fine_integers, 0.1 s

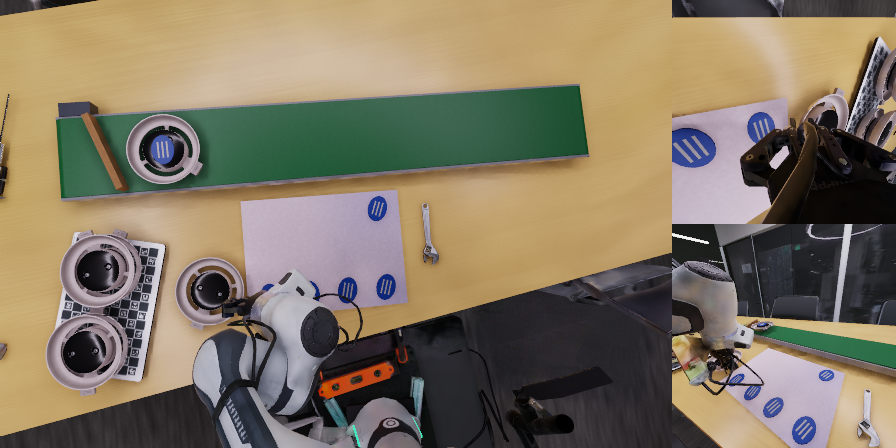R 346 307 34, 4 46 -89, 6 89 46, 28. Camera 459 171 893, 5 -10 -99, -8 -99 9
34647,30731,3398,1072,30303,7392,2841

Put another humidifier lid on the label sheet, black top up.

34504,30748,3449,992,30349,7510,59
